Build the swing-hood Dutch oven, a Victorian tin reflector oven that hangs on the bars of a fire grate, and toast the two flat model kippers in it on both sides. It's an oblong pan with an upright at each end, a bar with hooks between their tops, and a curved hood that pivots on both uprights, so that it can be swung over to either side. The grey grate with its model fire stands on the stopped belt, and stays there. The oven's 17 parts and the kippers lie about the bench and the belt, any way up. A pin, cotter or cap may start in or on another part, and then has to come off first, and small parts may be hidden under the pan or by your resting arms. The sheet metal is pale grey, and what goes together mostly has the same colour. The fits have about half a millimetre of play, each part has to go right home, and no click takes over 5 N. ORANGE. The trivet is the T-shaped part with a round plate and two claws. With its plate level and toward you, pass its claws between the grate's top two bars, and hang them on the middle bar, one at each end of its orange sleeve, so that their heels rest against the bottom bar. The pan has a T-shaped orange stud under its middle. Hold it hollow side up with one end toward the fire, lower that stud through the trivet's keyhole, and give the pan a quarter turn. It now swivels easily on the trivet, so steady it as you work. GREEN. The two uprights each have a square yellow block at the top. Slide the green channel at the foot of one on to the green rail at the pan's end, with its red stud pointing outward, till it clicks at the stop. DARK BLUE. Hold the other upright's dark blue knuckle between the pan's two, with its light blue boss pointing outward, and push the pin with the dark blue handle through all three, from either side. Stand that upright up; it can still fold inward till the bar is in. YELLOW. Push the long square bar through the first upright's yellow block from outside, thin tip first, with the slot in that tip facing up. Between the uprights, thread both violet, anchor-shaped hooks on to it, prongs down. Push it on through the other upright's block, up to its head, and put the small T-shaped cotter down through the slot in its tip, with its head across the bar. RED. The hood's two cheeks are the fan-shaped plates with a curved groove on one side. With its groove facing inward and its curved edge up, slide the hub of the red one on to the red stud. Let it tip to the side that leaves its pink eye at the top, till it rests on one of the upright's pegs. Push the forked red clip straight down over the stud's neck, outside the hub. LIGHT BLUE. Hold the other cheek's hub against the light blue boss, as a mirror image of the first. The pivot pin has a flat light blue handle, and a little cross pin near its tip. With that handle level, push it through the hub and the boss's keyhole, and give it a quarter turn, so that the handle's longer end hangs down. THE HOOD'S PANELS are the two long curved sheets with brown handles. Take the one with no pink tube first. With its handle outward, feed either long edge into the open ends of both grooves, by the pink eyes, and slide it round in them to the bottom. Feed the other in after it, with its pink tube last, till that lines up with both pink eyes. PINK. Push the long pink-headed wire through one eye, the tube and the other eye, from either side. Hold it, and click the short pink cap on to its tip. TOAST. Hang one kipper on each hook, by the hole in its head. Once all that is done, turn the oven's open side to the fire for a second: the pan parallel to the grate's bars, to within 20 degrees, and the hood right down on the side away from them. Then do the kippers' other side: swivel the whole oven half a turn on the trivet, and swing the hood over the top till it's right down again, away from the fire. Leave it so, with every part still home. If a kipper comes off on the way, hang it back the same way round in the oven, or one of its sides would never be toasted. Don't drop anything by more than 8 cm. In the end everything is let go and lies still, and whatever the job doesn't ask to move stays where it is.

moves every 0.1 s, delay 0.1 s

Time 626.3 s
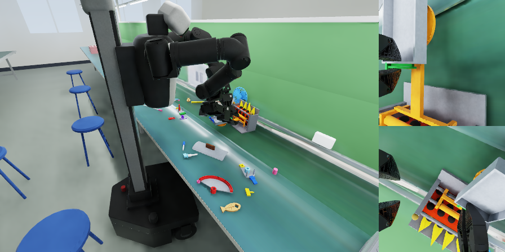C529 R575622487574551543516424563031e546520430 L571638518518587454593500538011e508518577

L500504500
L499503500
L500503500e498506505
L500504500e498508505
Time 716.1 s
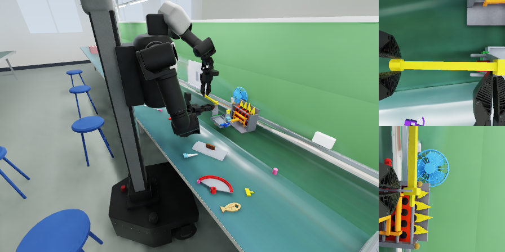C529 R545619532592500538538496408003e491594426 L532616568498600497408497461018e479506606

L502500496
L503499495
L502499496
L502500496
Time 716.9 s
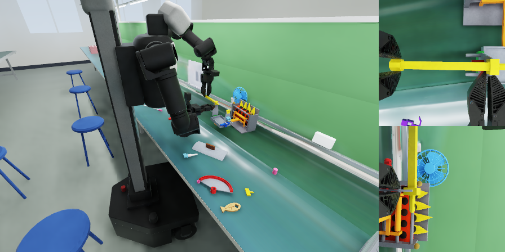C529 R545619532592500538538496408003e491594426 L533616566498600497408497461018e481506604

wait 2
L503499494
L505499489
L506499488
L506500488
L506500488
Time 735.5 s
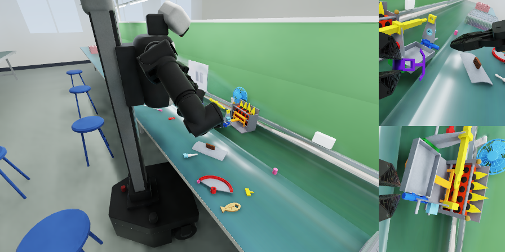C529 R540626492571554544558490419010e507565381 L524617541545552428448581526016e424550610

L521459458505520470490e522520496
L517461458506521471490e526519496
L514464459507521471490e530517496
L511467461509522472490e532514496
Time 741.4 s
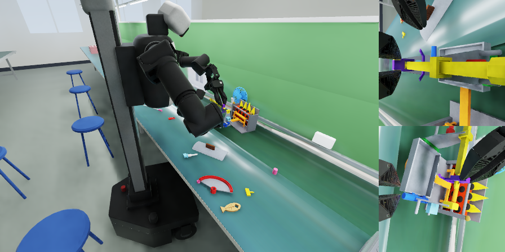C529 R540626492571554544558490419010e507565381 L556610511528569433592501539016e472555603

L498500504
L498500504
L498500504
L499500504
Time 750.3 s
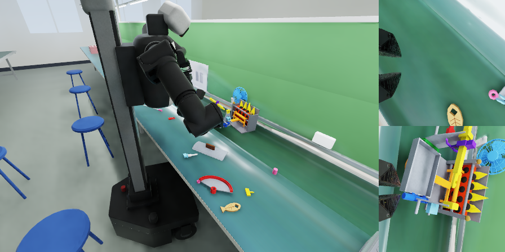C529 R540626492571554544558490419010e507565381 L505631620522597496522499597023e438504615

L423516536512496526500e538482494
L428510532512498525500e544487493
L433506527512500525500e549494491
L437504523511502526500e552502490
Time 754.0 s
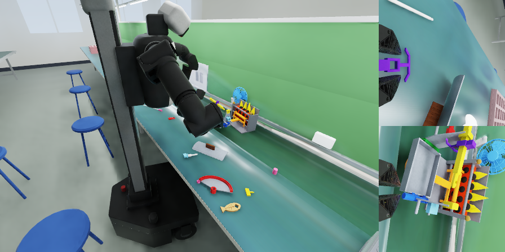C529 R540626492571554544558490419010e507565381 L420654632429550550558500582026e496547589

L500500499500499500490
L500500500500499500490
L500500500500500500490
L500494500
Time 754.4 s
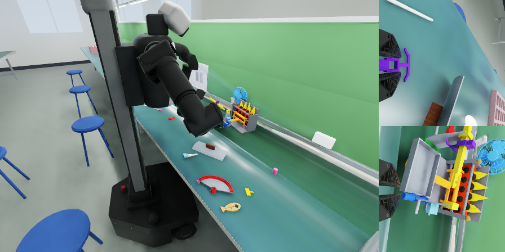C529 R540626492571554544558490419010e507565381 L420654632429550549557500582021e496547589

L500488500
L500485501
L499488501
L499488500
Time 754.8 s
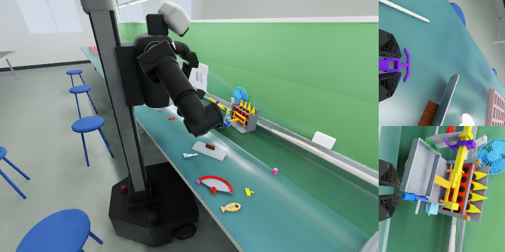C529 R540626492571554544558490419010e507565381 L421650632429551549557500582021e497543590

L499486500
L499484501
L499487501
L499493501
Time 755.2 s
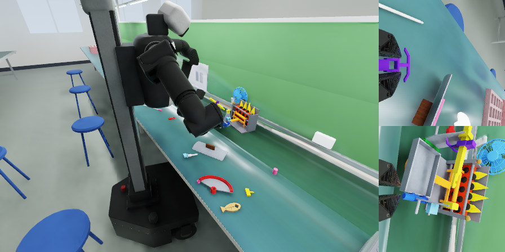C529 R540626492571554544558490419010e507565381 L421645632429551549557500582021e497539591

L499498500
hold
hold
L498499500
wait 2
L501499496499499500490e500498501
L506501483497496498490e499490504
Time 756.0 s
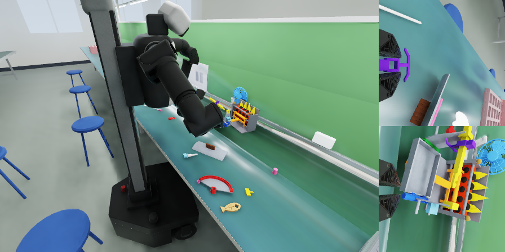C529 R540626492571554544558490419010e507565381 L420644632429550549557500582021e497537592

L516504466493493494490e497479508
L527505448488491491490e494469512
L540502433484490488490e490461514
L555497422481490485490e485455515
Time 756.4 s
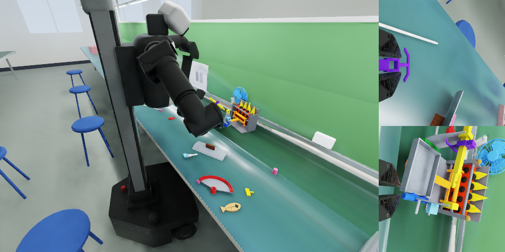C529 R540626492571554544558490419010e507565381 L427645616429561535549507587021e495528595

L568488415478492483490e479451516
L578477411475495480490e473450516
L583464412475500478490e466451515
L581450418476505476490e461455513
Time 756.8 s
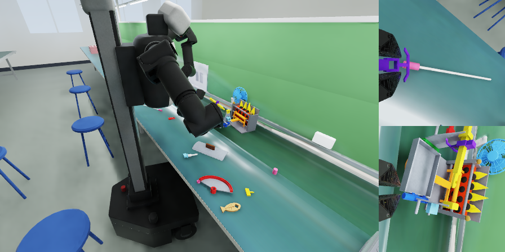C529 R540626492571554544558490419010e507565381 L453638582444582505544524587021e486509601

L574440424477509475490e456459512
L563433435480513474490e453465510
L551432446484515474490e452472508
L538437457488517475490e454480507
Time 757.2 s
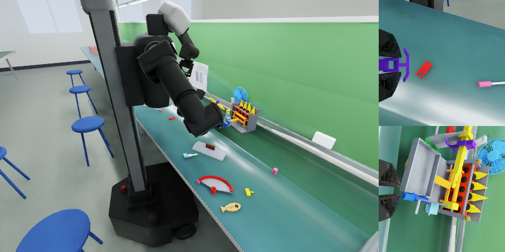C529 R540626492571554544558490419010e507565381 L479614552472595483564532570021e469494606

L526445467492517477490e459487505
L517454476496515479490e464492504
L511465484498513482490e470496503
L507475490499510487490e478498502
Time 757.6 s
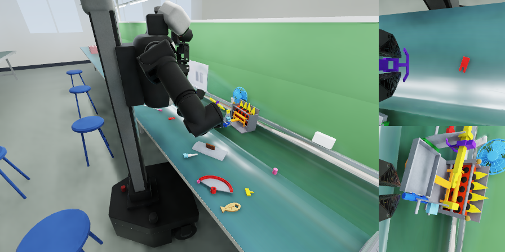C529 R540626492571554544558490419010e507565381 L487593540496597476585516551021e453489609

L505486495500506492490e488499501
L504494498500502496490e497500500
L502498499
hold
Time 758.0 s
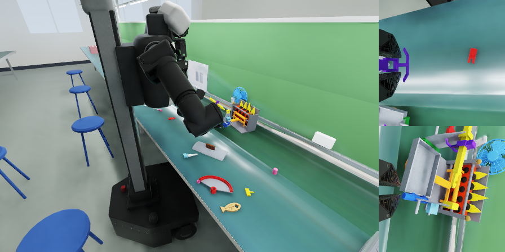C529 R540626492571554544558490419010e507565381 L489588538504597475589508545021e448489609

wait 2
L506499499e504496498
L520499495498498500490e513491494
L539500491496496499490e525486489
L556504488496495498490e537484484
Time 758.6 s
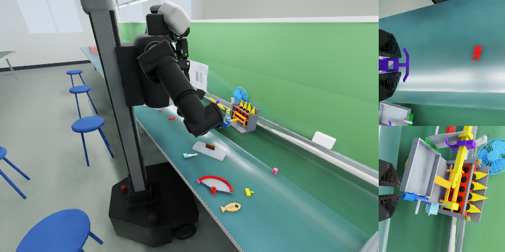C529 R540626492571554544558490419010e507565381 L495588536505596473588508546021e452487607

L569509485495496497490e549486478
L579515480495498496490e557491473
L582521476495499495490e563498469
L578526469494503494490e563506465
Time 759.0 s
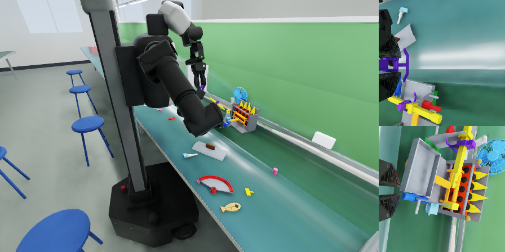C529 R540626492571554544558490419010e507565381 L524591528512593466587507549021e471482598

L571529464494506493490e559514463
L559530461495507494490e553520464
L544527460495508495490e544522467
L530521464496507496490e532519474
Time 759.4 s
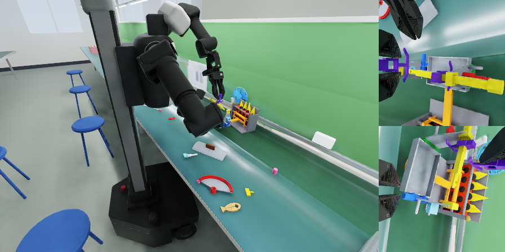C529 R540626492571554544558490419010e507565381 L552602512518588456591502541021e493487584

L517514478498504498490e519513483
L506506490e508506493
L502501497
hold
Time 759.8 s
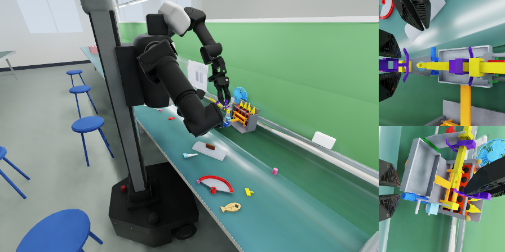C529 R540626492571554544558490419010e507565381 L558606504518586453593500537021e501492578

hold
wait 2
L500513500e505507498
L500536501503500501490e514520491
L498543502504499502490e517524489
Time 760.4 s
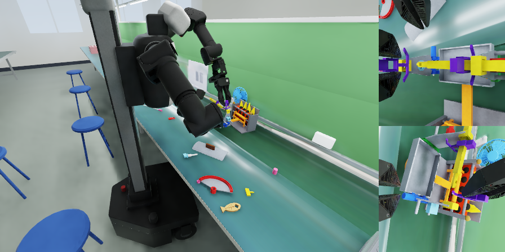C529 R540626492571554544558490419010e507565381 L559609504519586453593500537021e502493577

L497525500e509514494
L499507500
hold
hold
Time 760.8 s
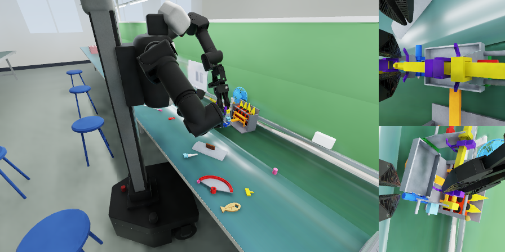C529 R540626492571554544558490419010e507565381 L558618504518588456593500537021e505498575

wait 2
L501501501
L499500505
L497500509
L495500511
L495499511e494504513
L495499511500500501509e493504513
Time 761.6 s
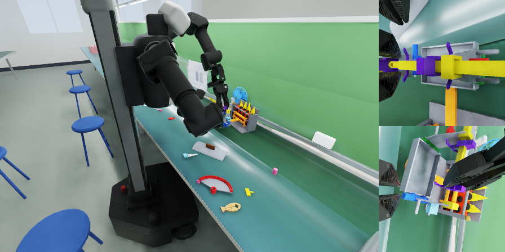C529 R540626492571554544558490419010e507565381 L557618507518588456593500537021e504498577

L496499509
L497499505
L497500506
L496500507
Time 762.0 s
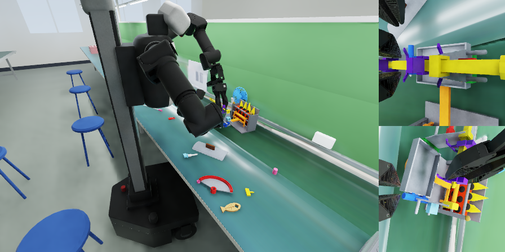C529 R540626492571554544558490419010e507565381 L556618510517588456593500537021e502499581

L497500507
L497499506
L497499506
L497499507
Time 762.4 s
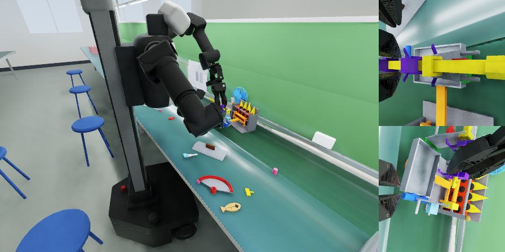C529 R540626492571554544558490419010e507565381 L555618513517588456593500537021e501499583

L497500506
L498500505
L498500504
L498499504
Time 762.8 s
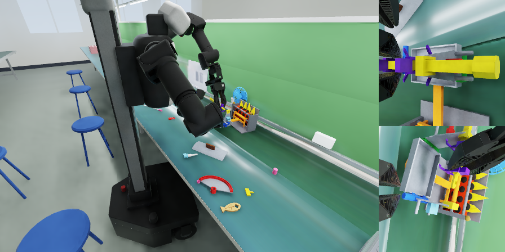C529 R540626492571554544558490419010e507565381 L554618515517588456593500537021e500498584

L498499504
L498499504
L498500504
L498500504
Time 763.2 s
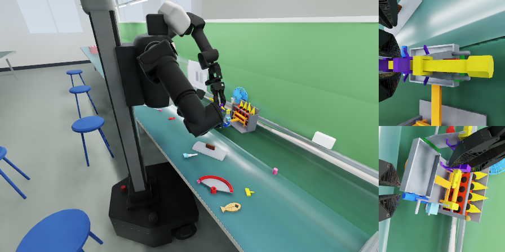C529 R540626492571554544558490419010e507565381 L553618516517588456593500537021e499498585

L498500504
L498499504
L498499504
L498500504
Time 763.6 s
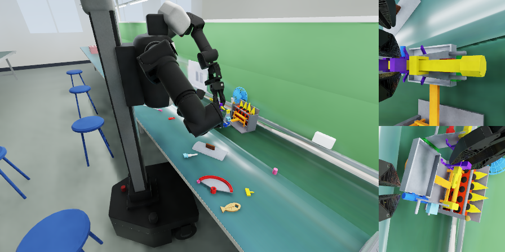C529 R540626492571554544558490419010e507565381 L553618518517588456593500537021e498498586

L498500504
L498500502
hold
hold
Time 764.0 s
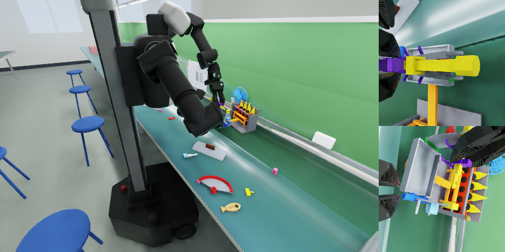C529 R540626492571554544558490419010e507565381 L552618519517588456593500537021e497498587

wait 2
L500499500500500500514
L500499500500500500508
L500500500500500500505
hold
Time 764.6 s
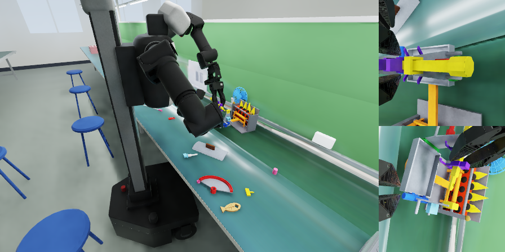C529 R540626492571554544558490419010e507565381 L552618519517588456593500537029e497498587

hold
hold
L499494502
L498489504
L499486505
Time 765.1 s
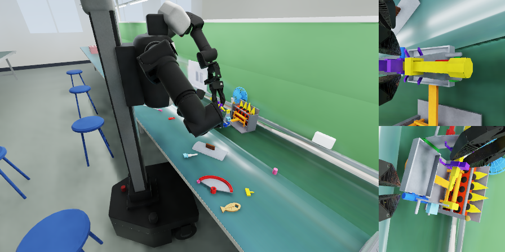C529 R540626492571554544558490419010e507565381 L552616519517588456593501537029e497497587

L499486504
L500485502
L500485502
L501490501
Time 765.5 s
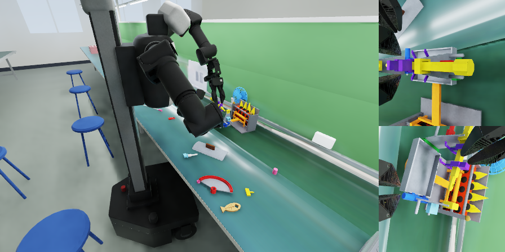C529 R540626492571554544558490419010e507565381 L551611521517588456593501537029e494493588

L501490500
L500487500
L501484501
L501490501
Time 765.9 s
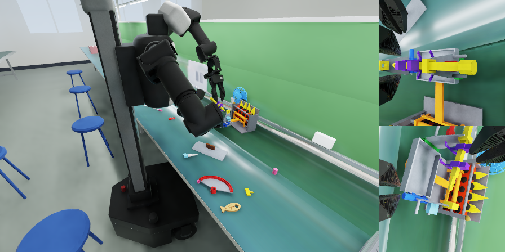C529 R540626492571554544558490419010e507565381 L551606521517588456593501537029e492491589

L501496500
hold
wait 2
L499496507499501500500e494499505
L494490526497504499500e478499520
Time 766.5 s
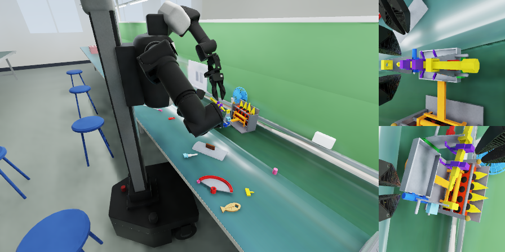C529 R540626492571554544558490419010e507565381 L551604521517588455593501537029e489490590

L486485546494507498500e460502534
L473486553493508499500e449507540
L467491546494508501500e451512535
L474495528496505501500e466511522
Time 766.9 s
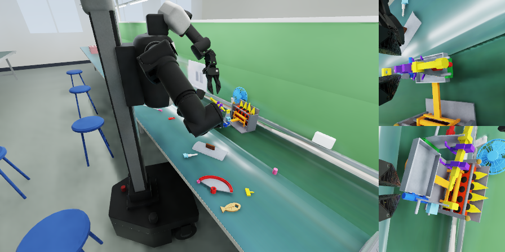C529 R540626492571554544558490419010e507565381 L543599538512584447597502524029e476491601

L490498511e485505509
L497499502
hold
hold
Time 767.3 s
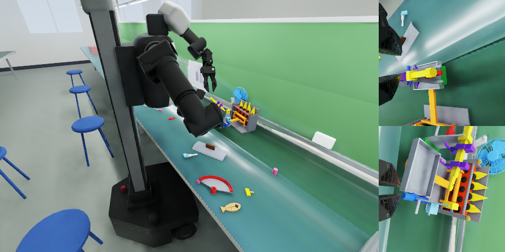C529 R540626492571554544558490419010e507565381 L539598542510583445598503522029e469493606

hold
L501507505498497499500e498503502
L502518517494491497500e492508507
L500528530493485496500e487512510
L497526529495486498500e487511509
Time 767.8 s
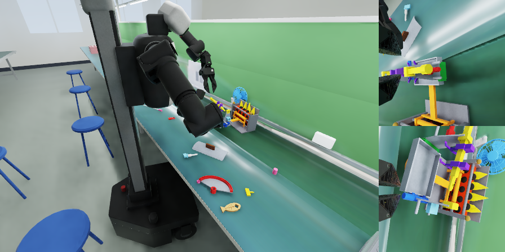C529 R540626492571554544558490419010e507565381 L540602546518579441596500529029e467495607

L496513515498494500500e494505504
L499503505
hold
hold
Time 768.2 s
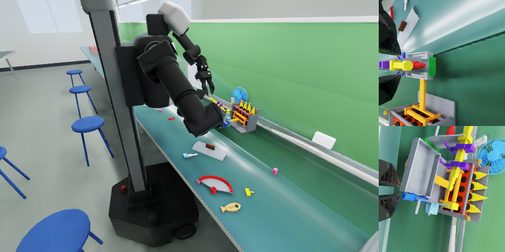C529 R540626492571554544558490419010e507565381 L539606551523577440593501537029e464497609

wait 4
L501503498
L502505496
L502506495
L502505495
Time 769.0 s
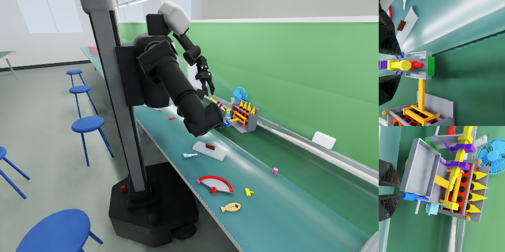C529 R540626492571554544558490419010e507565381 L539608551523577440593501537029e465498609

L502505496
L502504496
L502504496
L502503496
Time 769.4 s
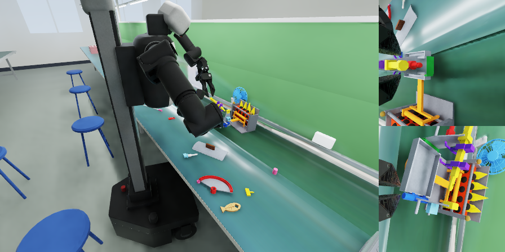C529 R540626492571554544558490419010e507565381 L540610549523577440593501537029e467499609

L502503497
L502503497
L501502497
L501502497
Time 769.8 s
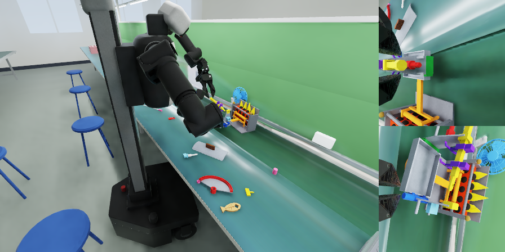C529 R540626492571554544558490419010e507565381 L540611549523577440593501537029e469499608

L502502497
L502503497
L502503497
L501503497
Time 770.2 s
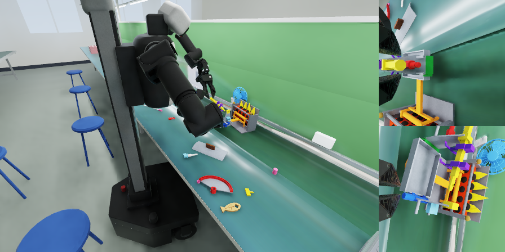C529 R540626492571554544558490419010e507565381 L541612548523577440593501537029e470500608

L501502497
L502502497
L502502497
L501501498499500499480
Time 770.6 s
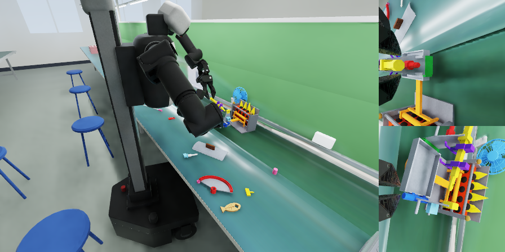C529 R540626492571554544558490419010e507565381 L541613547523577440593501537029e471500608

L501500499499500500480
L501501500500499500485
L500501499500500500492
L500501499500500500492
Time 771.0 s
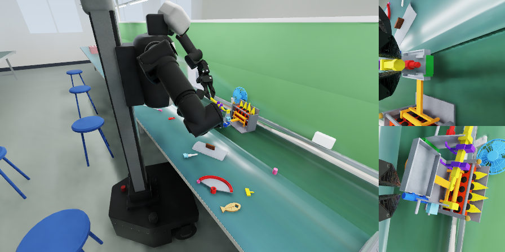C529 R540626492571554544558490419010e507565381 L541613546524576440593500537018e471501608

L500500500500500500492
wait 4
R502500500502502498500
R504500500504503495500
R504503499506503492500
R505504499507504491500
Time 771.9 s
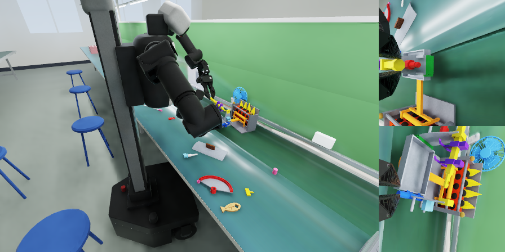C529 R543625492576547545555490417010e506567382 L541613546524576440593500537018e471501608

R501507499504503495500
R501506499504502495500
R504502499506503493500
R503506498505503493500
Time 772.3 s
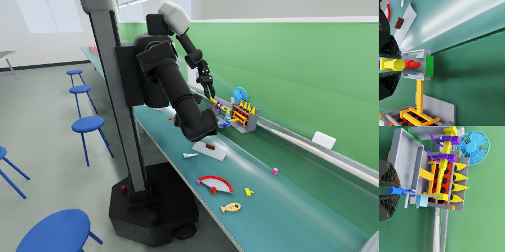C529 R545625492583534545550492414010e503571383 L541613546524576440593500537018e471501608

R502505499504502495500
R502505499504502495500
R502503499504503495500
R502504499504503495500
